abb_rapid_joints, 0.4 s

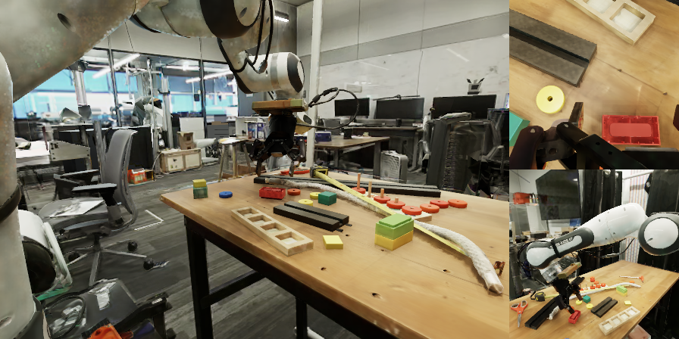R joints 11 49 16 -64 -14 75 0, 559 192 65, -52 -30 -80, -46 89 -3, 83. Camera 64 -313 227, 64 74 -20, 76 -65 -3
MoveAbsJ [11.4,49.2,15.8,-63.5,-14.1,74.7,0.0], vmax, fine, tool0;
g_MoveTo 82.6;

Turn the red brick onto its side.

MoveAbsJ [14.1,57.4,15.8,-50.7,-15.1,67.8,-2.3], vmax, fine, tool0;
